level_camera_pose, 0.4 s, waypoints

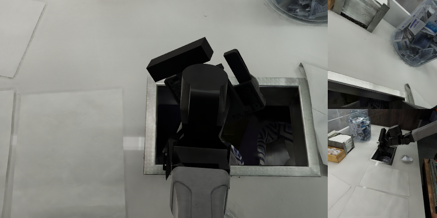R 117 701 390, 28 44 86, 81 -58 3, 73. Camera 754, 0 89 45, 100 0 0
R529675347528544586581442503073

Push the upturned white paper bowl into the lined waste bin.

R528670347526538588581442501073
